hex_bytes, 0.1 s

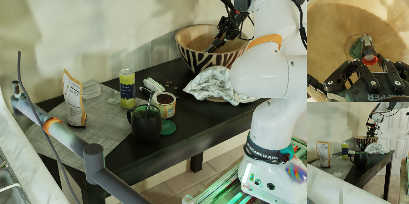R 291 725 1620, -51 85 -10, -32 -8 94, 43. Camera 855, 0 54 84, 100 0 0

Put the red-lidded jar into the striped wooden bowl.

7F07F9822800800800F8E
